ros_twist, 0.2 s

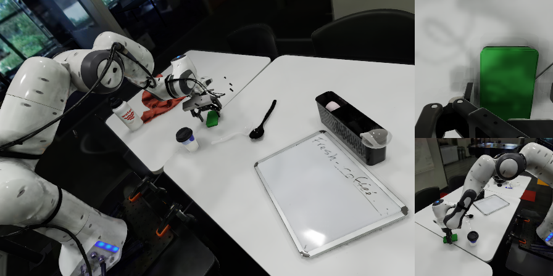R 640 236 12, -3 0 -100, -65 76 2, 89. Camera 215 -632 684, 29 73 -62, 66 -62 -42

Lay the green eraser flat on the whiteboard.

twist: {linear: {x: -0.002, y: 0.000, z: 0.003}, angular: {x: 0.00, y: 0.00, z: -0.01}}
gripper: {position: 0.049}
